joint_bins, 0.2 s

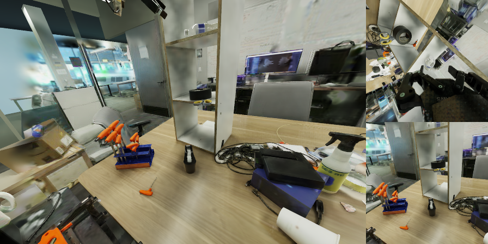R joints 15 2 3 -93 -50 135 107, 720 137 713, 78 -30 -54, 61 53 59, 77. Camera 204 -281 487, 74 54 -41, 56 -83 -8

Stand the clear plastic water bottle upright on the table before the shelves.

127 140 124 138 132 131 125 140
